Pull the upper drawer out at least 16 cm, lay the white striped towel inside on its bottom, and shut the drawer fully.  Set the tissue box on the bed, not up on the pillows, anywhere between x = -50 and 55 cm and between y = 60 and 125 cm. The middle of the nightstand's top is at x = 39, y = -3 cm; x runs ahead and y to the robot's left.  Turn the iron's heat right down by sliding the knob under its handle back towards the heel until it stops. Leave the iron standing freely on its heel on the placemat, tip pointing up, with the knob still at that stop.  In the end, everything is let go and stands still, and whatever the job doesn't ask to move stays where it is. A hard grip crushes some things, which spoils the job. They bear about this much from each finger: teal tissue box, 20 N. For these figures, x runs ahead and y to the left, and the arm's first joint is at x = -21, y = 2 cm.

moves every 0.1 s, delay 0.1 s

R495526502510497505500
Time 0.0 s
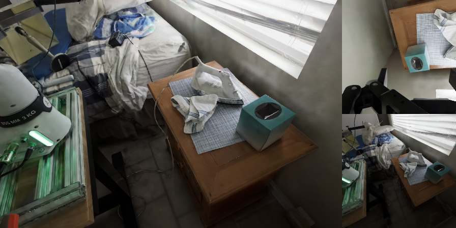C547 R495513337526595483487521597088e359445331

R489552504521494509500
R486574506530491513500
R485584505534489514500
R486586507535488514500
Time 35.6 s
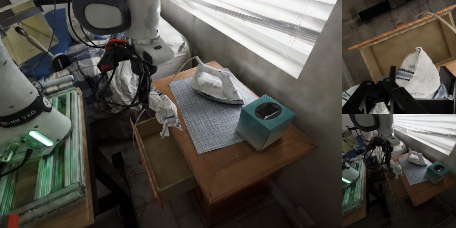C547 R461602354480598497494502600064e407445347

R475547488501486505490
R488556488499489502490
R495562485496491500490
R500548485496494500490
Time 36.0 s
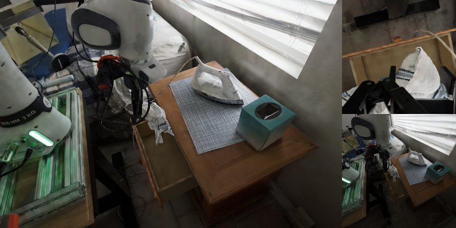C547 R454612354476597499485497599064e411449356

R503533487496496500490
R506518490498498499490
R507509494
R506505496
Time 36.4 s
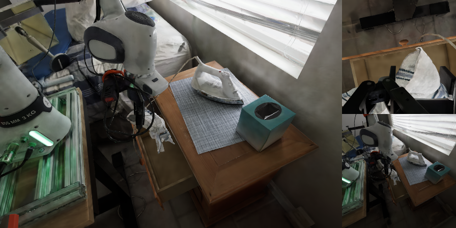C547 R453621352474596494481501598064e420456366

R504504496
R502504495
R501503496
R500503497
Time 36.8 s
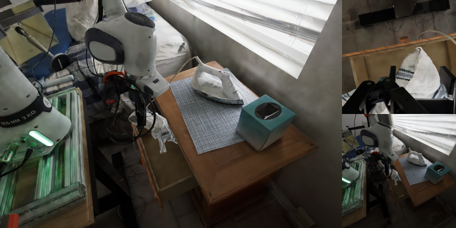C547 R454622351476597495481500598064e421456366

hold
hold
hold
hold
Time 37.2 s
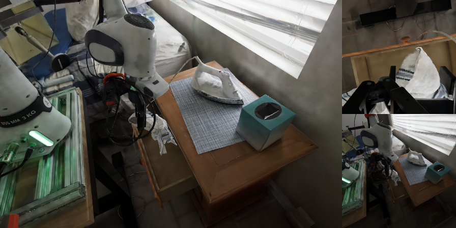C547 R454622351476597495481501598064e421457366

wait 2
R499516500
R498532500
R497548498
R497558495
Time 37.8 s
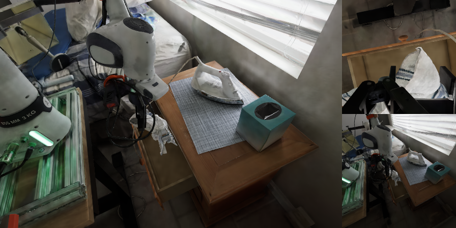C547 R454626352477597496482499598064e425460367

R499562494
R501563496499499500490
R507559499500499498490
R512556502501499496490
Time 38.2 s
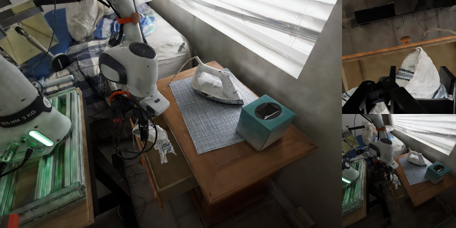C547 R453644351477597495481500598064e440475369

R517552504501500494490
R519549505501500493490
R519548505502501492490
R519547504502501492490e541558443
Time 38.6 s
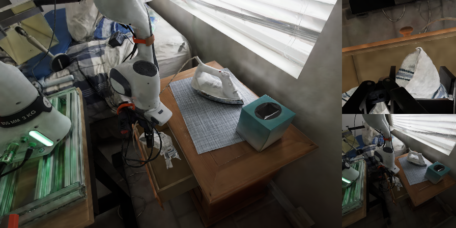C547 R456657353484599496480501598064e453489361

R517547503502502492490
R515547502502503492490
R511547501501503493490
R507546502501503494490e514557470
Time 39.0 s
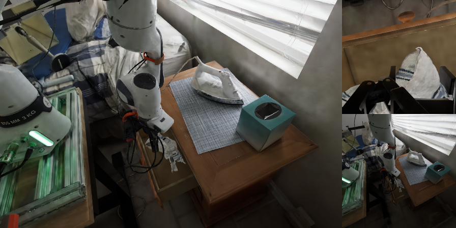C547 R460667353490599498483500599064e461503347

R504545502500503495490e508551484
R503542503500504495490
R502538503500504496490
R502535502500504496490e501537501
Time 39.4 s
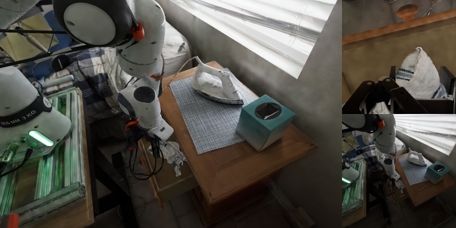C547 R459681353494600499487500599064e465518339

R503533501500504497490e500533503
R502531499500504497490
R503522498499503497490
R504515498499502497490e499514506
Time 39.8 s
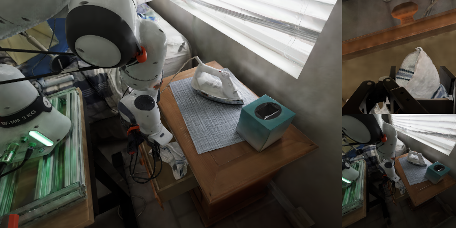C547 R459689353495600500490500600064e465526338

R505508499
R505504498
R505502499
R504502499
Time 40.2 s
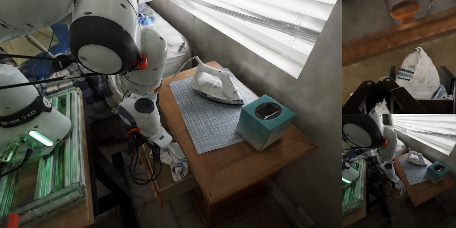C547 R459690353496600500492499600064e465529338

R502501499
hold
hold
hold
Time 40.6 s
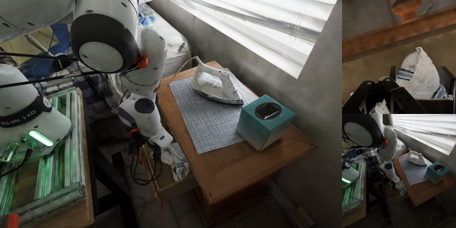C547 R460691353497600499491500600064e465529339

hold
hold
hold
hold
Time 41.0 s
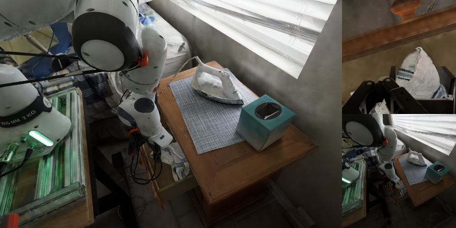C547 R460691353497600499491501600064e465529340

hold
hold
hold
hold
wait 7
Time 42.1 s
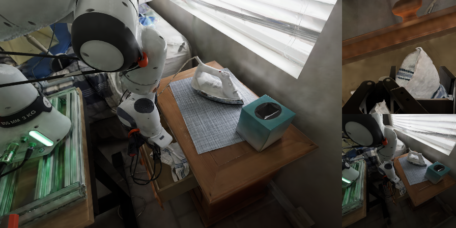C547 R460691353497600499491501600064e465529340

hold
hold
R501500502500499500524
R501500502500499500524
R501500501500499500524
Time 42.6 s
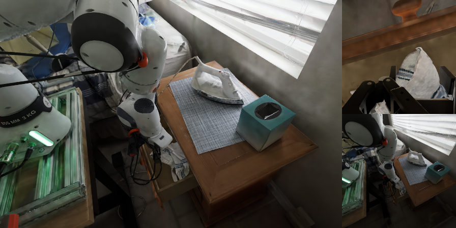C547 R460691353497600499491501600070e465529340

R501500500500499500517
R501500500500499500508
hold
hold
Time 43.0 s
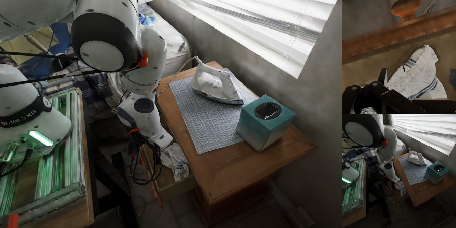C547 R460691353497600499491500600088e465529340

hold
hold
hold
hold
